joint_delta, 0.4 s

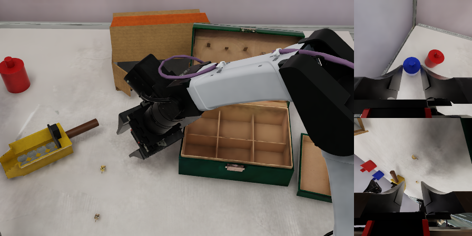R joints 52 113 75 -21 4 102, 277 94 53, 37 36 -86, -67 -53 -52, 49. L joints 20 96 35 45 0 -1, 412 471 102, 89 36 -26, 38 -92 2, 49. Camera -246 -5 699, 67 0 -74, 1 -100 1

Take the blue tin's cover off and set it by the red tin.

R512541539595482532501 L500493502509505511499
